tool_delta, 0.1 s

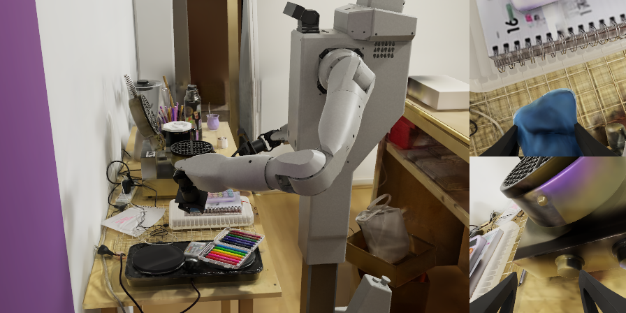R -7 780 2119, -86 28 -43, -22 57 80, 55. L -134 788 1615, 10 87 49, 98 -1 -20, 43. Camera 912, 0 34 94, 100 0 0

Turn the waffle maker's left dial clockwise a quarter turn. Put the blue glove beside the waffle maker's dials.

R552469493510498472501 L565507494501501499486
